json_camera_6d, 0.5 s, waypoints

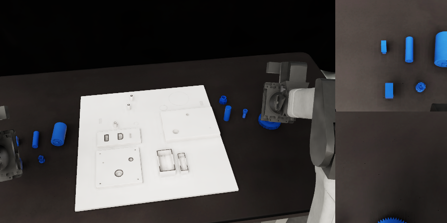R 290 18 941, 8 -5 100, 99 9 -7, 30. L -356 136 758, -19 0 98, 97 -18 19, 29. Camera 706, 0 -70 -71
{"right": {"position": [0.290, 0.018, 0.941], "rotation": [0.082, -0.995, -0.052, 0.994, 0.086, -0.073], "gripper": 0.030}, "left": {"position": [-0.356, 0.136, 0.758], "rotation": [-0.176, -0.984, -0.032, 0.966, -0.178, 0.186], "gripper": 0.029}}

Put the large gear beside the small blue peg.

{"right": {"position": [0.291, 0.014, 0.941], "rotation": [0.080, -0.995, -0.066, 0.994, 0.085, -0.073], "gripper": 0.000}, "left": {"position": [-0.356, 0.136, 0.758], "rotation": [-0.175, -0.984, -0.032, 0.966, -0.178, 0.187], "gripper": 0.029}}
